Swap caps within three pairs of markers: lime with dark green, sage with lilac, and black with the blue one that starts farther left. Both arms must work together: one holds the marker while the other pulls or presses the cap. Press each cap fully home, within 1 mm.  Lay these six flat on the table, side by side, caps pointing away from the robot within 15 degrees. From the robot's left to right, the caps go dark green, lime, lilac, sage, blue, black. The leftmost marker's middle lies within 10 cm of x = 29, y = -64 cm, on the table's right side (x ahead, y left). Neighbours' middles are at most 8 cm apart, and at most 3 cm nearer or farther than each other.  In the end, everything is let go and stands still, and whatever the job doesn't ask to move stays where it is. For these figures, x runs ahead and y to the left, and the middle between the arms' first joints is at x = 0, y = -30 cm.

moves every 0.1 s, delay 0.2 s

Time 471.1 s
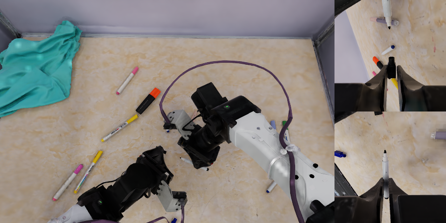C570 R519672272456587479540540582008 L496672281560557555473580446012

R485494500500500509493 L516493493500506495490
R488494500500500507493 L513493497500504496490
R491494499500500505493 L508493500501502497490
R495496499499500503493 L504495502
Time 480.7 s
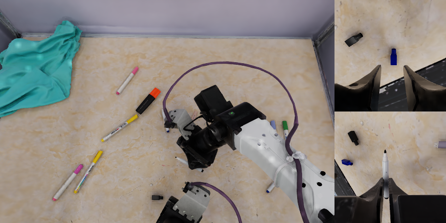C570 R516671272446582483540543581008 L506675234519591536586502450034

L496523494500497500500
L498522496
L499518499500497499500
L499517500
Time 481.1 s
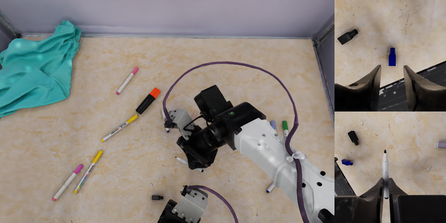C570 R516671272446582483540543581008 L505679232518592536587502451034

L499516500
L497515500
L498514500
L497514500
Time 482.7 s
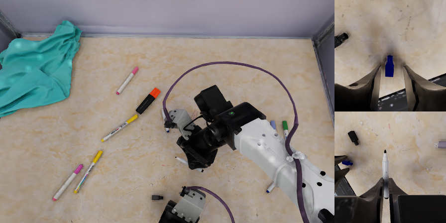C570 R516671272446582483540543581008 L506687232519591537589500454034

L495505499
L495505499
L495505499
L495506499
L495506499
L495505500500500501466
L495505499500500501466
L493505500500500502478
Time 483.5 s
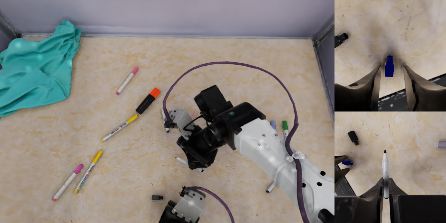C570 R516671272446582483540543581008 L506687232520591537589500454028

L491504499499500504489
L491504499499500504489
L491504499499500504489
L491502499499500504490
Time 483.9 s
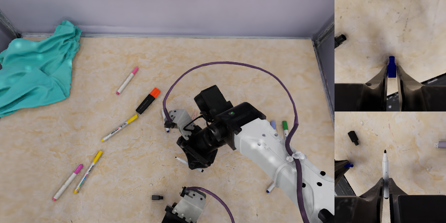C570 R516671272446582483540543581008 L507686232521590537589499454012

L491500499499500504490
L491490499499500504490
L492480499499500503490
L493465501500501504490
L495450503500503503490
L503451504
L507448511504508498490
L504453515505513501490
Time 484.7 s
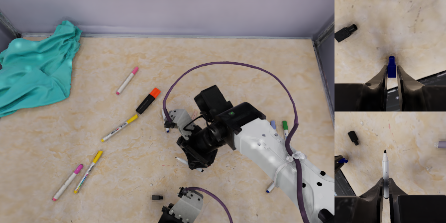C570 R516671272446582483540543581008 L502685231513592536588506454012

L502459522507519505490
L502462529509522506490
L501468533511524507490
L500472533512526507490
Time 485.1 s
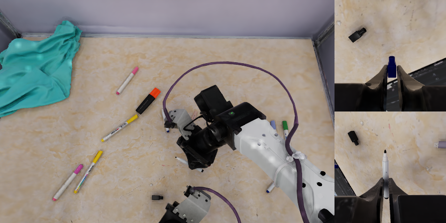C570 R516671272446582483540543581008 L503675234513592537582511444012

L502474533513527506490
L504474534513528506490
L506475536515528504490
L507476536516528502490
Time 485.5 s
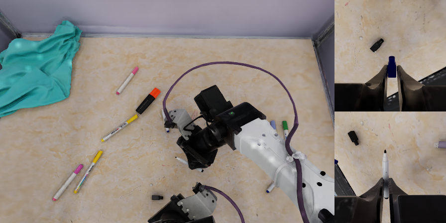C570 R516671272446582483540543581008 L499673241511591540565524428012

L506478536516528501490
L506478536517528500490
L508476537518528499490
L510475538518528497490
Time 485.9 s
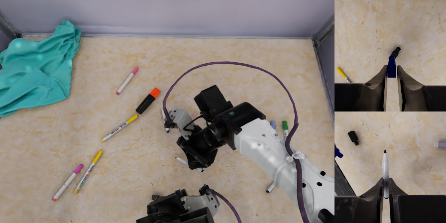C570 R516671272446582483540543581008 L497673249514588546541537417012

L512474538519528496490
L513474538519528495490
L515473537519529493490
L517473536519529492490
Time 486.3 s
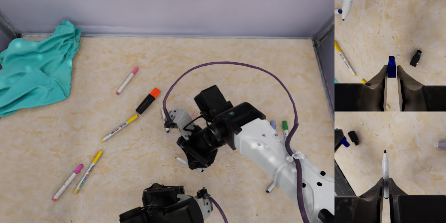C570 R516671272446582483540543581008 L494674257521583551518548414012

L519473535519530490490
L522473534519531489490
L523473534519532488490
L524471534520532487490
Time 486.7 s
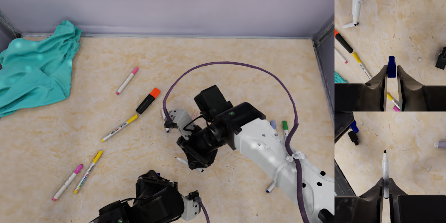C570 R516671272446582483540543581008 L491675266532577555496559419012

L526469526516525486490
L528467523516524485490
L529466521516523485490
L524469522515522485490
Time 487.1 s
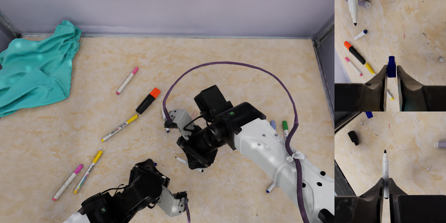C570 R516671272446582483540543581008 L489677273545572554480566428012

L522470518513518487490
L526470514512516487490
L529472510511516488490
L527477509510515489490
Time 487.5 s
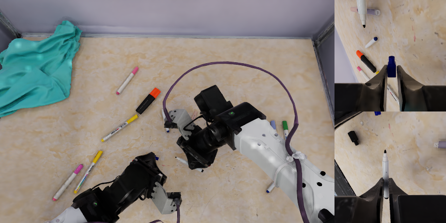C570 R516671272446582483540543581008 L491676277555565552474573436012

L525480507508512490490
L524480505506509491490
L524478504505507491490
L522477504505506491490
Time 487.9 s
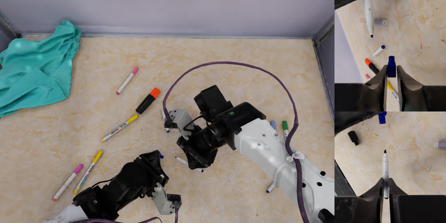C570 R516671272446582483540543581008 L494676278562561549471576442012

L520477505505505492490
L520476504505505492490
L519476504505505492490
L519476504505505492490
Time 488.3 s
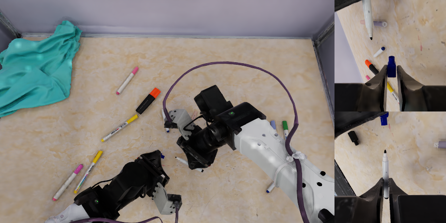C570 R516671272446582483540543581008 L494676278562561549471577443012

L519476505505505492490
L518477505504505492490
L515480504504504493490
L511484503503503495490
L505491502502501497490
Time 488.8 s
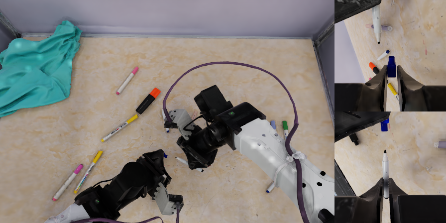C570 R516671272446582483540543581008 L497673279566557549472579445012

L501496501
L500497500
hold
hold
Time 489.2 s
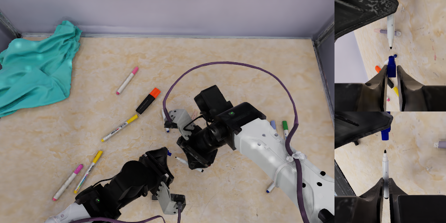C570 R516671272446582483540543581008 L499671280569554548474581447013

hold
hold
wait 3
L498502500
L498502500
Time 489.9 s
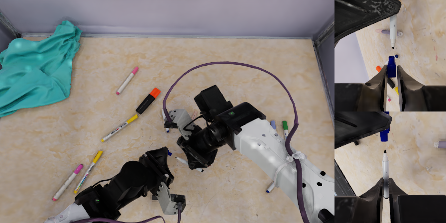C570 R516671272446582483540543581008 L500670280569553549474581448013

L500502500
L501502500
L504503499500501501490
L506504499
L506504499500501500490
L506504500
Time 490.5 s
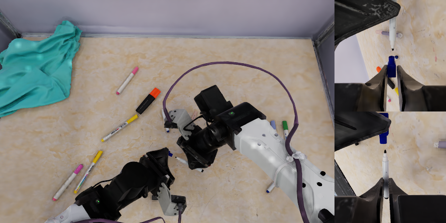C570 R516671272446582483540543581008 L500670279570553548474581448013

L504505501
L503506502
L502506503
L502506503
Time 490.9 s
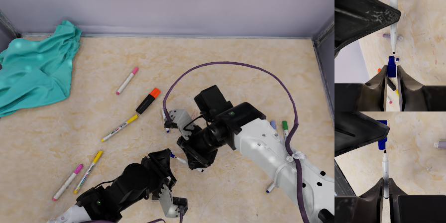C570 R516671272446582483540543581008 L502669278571552547474582449013

L501507503
L501507503
L501507502
L500504501
hold
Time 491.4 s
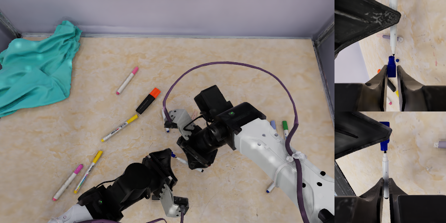C570 R516671272446582483540543581008 L502670279571553547473582449013

hold
hold
hold
hold
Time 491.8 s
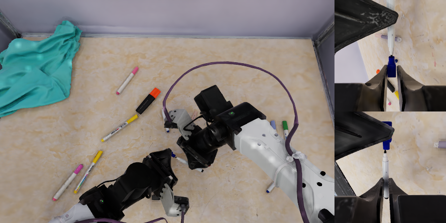C570 R516671272446582483540543581008 L502671279570553547473581449013

hold
L500500499
L501500498499501500490
L503500496
L505500494499502500490
L505500494
L503501494499502500490
L502501496
L502501497
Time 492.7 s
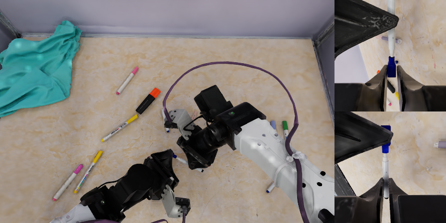C570 R516671272446582483540543581008 L503670278571553547473581449013

L501501497
L501501497
L502501497
L501501497
L501501497
L501501498
L501501498
L501501498
L501501498
L501501498
L501501498
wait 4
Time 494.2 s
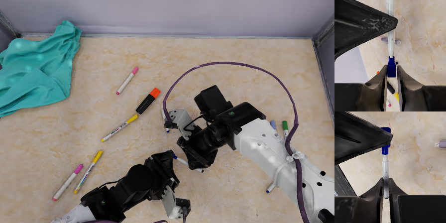C570 R516671272446582482540543581008 L504670277571553546473581449013

hold
L501500499
R499500502 L503501498
L507501497499501499490
L509501496499501498490
R499500502502500501493 L509501497
R499500503 L511501497499502498490
